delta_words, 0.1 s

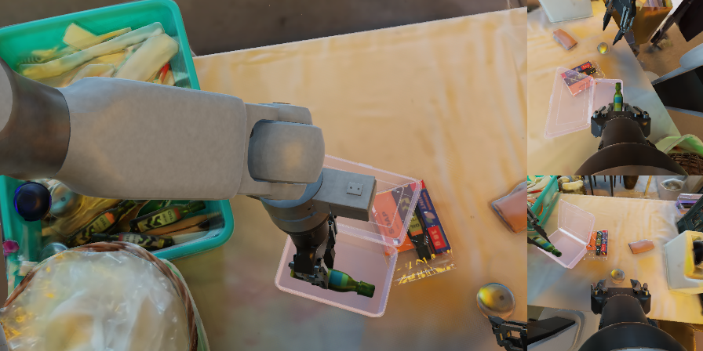R 349 921 170, -11 90 42, 96 0 27, 73. L 86 899 215, 24 95 -21, -29 -14 -95, 28. Camera 975, 0 93 38, 100 0 0

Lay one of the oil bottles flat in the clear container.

R right 0 open 1 L right 2 down 4 away 4 tipaway 0 close 28
